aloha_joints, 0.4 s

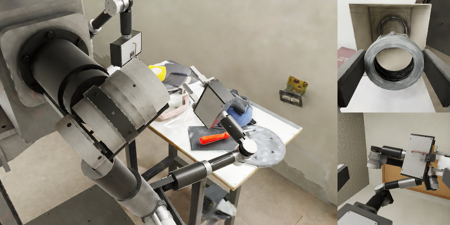R joints 113 -97 -79 -61 101 99 -6, 452 -73 237, 0 93 37, 1 37 -93, 82. L joints -116 -88 140 -118 -32 132 -5, 380 209 137, -7 0 -100, -89 -45 6, 45. Camera -158 -720 795, 49 61 -62, 78 -63 0
[-2.017, -1.532, 2.443, -2.063, -0.562, 2.305, -0.084, 0.55, 1.967, -1.686, -1.385, -1.059, 1.761, 1.721, -0.099, 1.00]

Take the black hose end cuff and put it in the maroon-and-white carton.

[-1.960, -1.490, 2.489, -2.060, -0.482, 2.208, -0.063, 0.00, 1.966, -1.688, -1.389, -1.058, 1.757, 1.720, -0.101, 1.00]
